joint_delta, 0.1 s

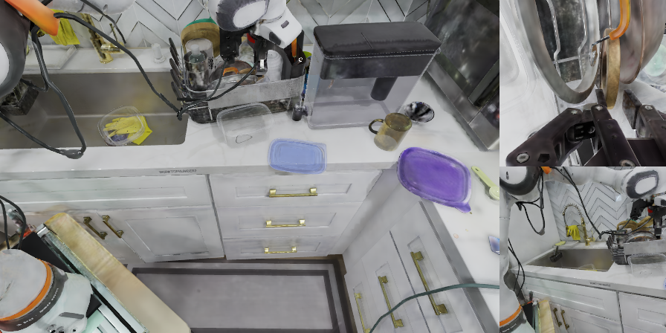R joints -4 23 -7 -88 23 123 30, 733 -63 138, 26 23 -94, 72 60 34, 23. Camera 163 -448 569, 49 36 -79, 59 -81 0

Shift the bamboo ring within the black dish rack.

R503495499487497516500499
